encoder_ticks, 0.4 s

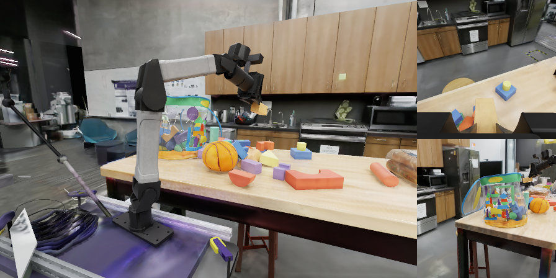R joints -23 96 107 -33 -10 -3, 455 -168 254, 91 -21 -36, -23 -97 -2, 25. Camera -331 -460 270, 82 55 -19, 55 -83 -1
1782,3140,3269,1673,1937,2016,25

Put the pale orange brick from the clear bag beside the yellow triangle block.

1742,3215,3272,1767,1948,1990,14
